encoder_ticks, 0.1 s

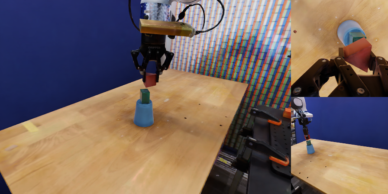R joints 21 13 -2 -125 3 139 58, 532 187 168, 0 4 -100, 66 75 3, 41. Camera 242 600 330, 54 -73 -41, -79 -61 3
2285,2198,2025,630,2086,3634,2703,41

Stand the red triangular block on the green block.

2299,2223,2020,658,2060,3625,2745,0
